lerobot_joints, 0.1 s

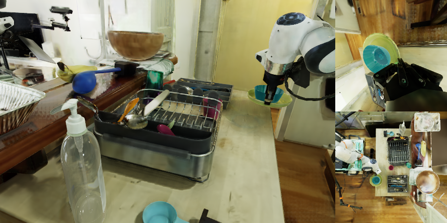R joints -23 -5 -11 -153 -54 153 17, 351 -274 85, -3 -42 -91, 4 91 -42, 5. Camera 420 618 407, 34 -83 -43, -92 -40 4
{"j1.pos": -22.6, "j2.pos": -4.5, "j3.pos": -11.1, "j4.pos": -153.3, "j5.pos": -54.2, "j6.pos": 152.7, "j7.pos": 17.1, "grip.pos": 5}

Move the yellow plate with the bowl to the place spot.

{"j1.pos": -22.6, "j2.pos": -4.5, "j3.pos": -11.1, "j4.pos": -153.2, "j5.pos": -54.3, "j6.pos": 152.8, "j7.pos": 17.5, "grip.pos": 0}
